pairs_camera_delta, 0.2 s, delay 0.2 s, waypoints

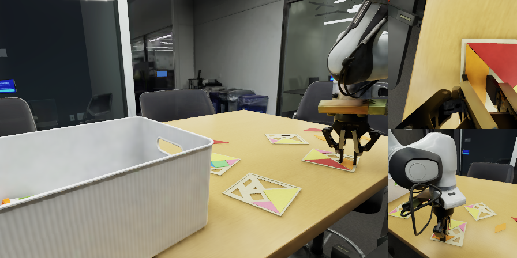R 437 86 646, 8 98 20, -75 -7 65, 29. Camera 273, -2 -97 -26

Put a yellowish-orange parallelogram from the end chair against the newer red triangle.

position x=+2 y=-2 z=-1 rotation rx=+0.2 ry=-0.1 rz=+0.0 grip=+13
